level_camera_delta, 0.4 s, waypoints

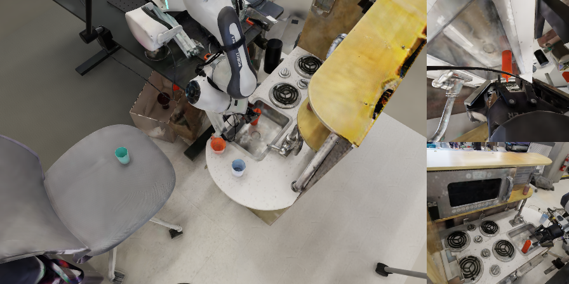R 159 894 593, 63 72 28, -41 0 91, 46. Camera 934, 0 89 45, 100 0 0

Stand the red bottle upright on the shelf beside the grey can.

R515525505500501499501
